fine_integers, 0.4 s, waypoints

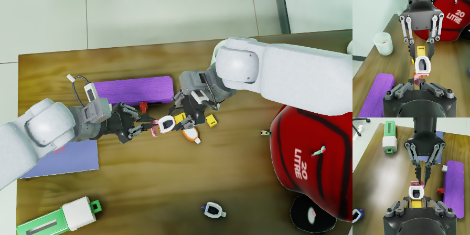R 425 27 151, -11 48 -87, 98 22 0, 33. L 433 70 134, 14 -69 -70, -98 -19 -1, 11. Camera 121 43 1229, 28 -2 -96, -9 -100 0
42479,2687,15096,-16886,-21161,-4413,3264,43339,7029,13412,19455,-16132,8221,1102

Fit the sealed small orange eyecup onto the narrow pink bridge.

42459,2698,14964,-16904,-21157,-4396,4592,43212,7009,13338,19439,-16130,8192,0
